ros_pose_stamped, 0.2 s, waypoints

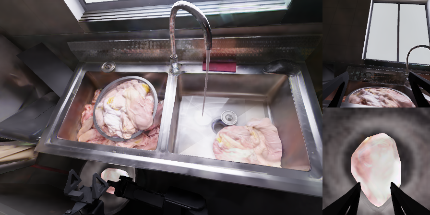R 273 265 -318, 8 72 -69, 99 -11 0, 48. L 300 235 85, 74 10 67, 4 -99 10, 99. Camera 322 -139 630, 43 21 -88, 15 -97 -16
right_pose: {position: {x: 0.2734, y: 0.2650, z: -0.3182}, orientation: {x: -0.687, y: -0.613, z: -0.291, w: 0.261}}
right_gripper: {position: 0.0484}
left_pose: {position: {x: 0.3004, y: 0.2352, z: 0.0848}, orientation: {x: 0.405, y: 0.055, z: 0.913, w: 0.002}}
left_gripper: {position: 0.0992}

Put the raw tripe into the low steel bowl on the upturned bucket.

right_pose: {position: {x: 0.2658, y: 0.2211, z: -0.2705}, orientation: {x: -0.681, y: -0.612, z: -0.296, w: 0.272}}
right_gripper: {position: 0.0496}
left_pose: {position: {x: 0.3001, y: 0.2344, z: 0.0844}, orientation: {x: 0.406, y: 0.055, z: 0.912, w: 0.001}}
